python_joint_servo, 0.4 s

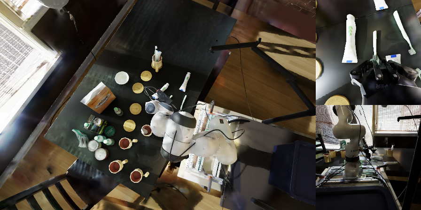R joints 28 41 -37 -143 4 169 -72, 381 -189 18, -17 -37 -92, -90 43 0, 12. Camera 321 139 1337, 8 -23 -97, -95 -32 0
arm.servo_j([0.488, 0.718, -0.644, -2.504, 0.079, 2.948, -1.254])
arm.gripper.move(0.012)

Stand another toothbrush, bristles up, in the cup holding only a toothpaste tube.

arm.servo_j([0.632, 0.571, -0.805, -2.563, 0.042, 2.843, -1.268])
arm.gripper.move(0.000)
